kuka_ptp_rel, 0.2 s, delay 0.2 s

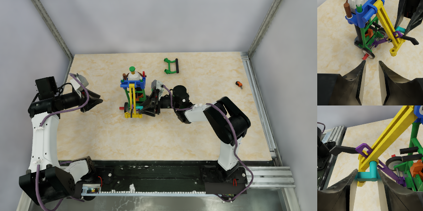R joints 37 106 47 58 -53 12, 274 68 160, 1 100 1, 97 0 -22, 32. L joints 16 61 60 -48 63 46, 272 237 257, 53 -77 -35, -82 -57 0, 23. Camera -158 -46 946, 49 4 -87, 1 -100 -4

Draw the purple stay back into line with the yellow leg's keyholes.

R: PTP_REL {A1 0.24, A2 -0.75, A3 -0.04, A4 -0.70, A5 0.34, A6 0.92}
R: GRIP(19.3)
L: GRIP(21.5)
